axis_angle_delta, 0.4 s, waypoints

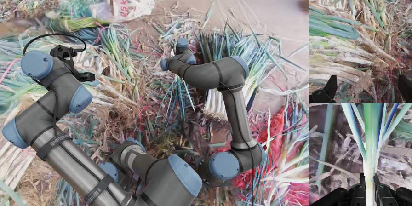R 769 -201 110, 2 0 -100, 2 100 0, 12. L 377 334 608, 47 1 -88, 1 -100 -1, 87. Camera -100 44 1232, 47 -3 -88, -9 -100 -1

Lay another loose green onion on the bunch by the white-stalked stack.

right position: 0.0 0.0 -0.5; rotation: 0.18 0.60 0.78 0.1; gripper: 0.0
